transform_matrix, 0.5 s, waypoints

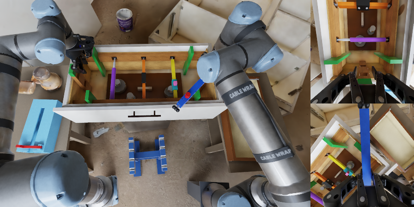R 553 -240 855, -1 0 -100, -66 -75 0, 27. L 581 351 814, -1 0 -100, -100 -7 1, 52. Camera 148 6 1476, 37 -1 -93, 4 -100 2
right matrix: 0.753 -0.658 -0.006 0.553 -0.658 -0.753 -0.001 -0.240 -0.004 0.004 -1.000 0.855; gripper: 0.027
left matrix: 0.066 -0.998 -0.010 0.581 -0.998 -0.066 -0.004 0.351 0.004 0.010 -1.000 0.814; gripper: 0.052

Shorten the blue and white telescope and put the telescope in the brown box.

right matrix: 0.926 -0.378 0.002 0.465 -0.378 -0.926 0.002 -0.368 0.001 -0.003 -1.000 0.856; gripper: 0.000
left matrix: 0.065 -0.998 -0.002 0.582 -0.998 -0.065 0.003 0.351 -0.003 0.002 -1.000 0.815; gripper: 0.053
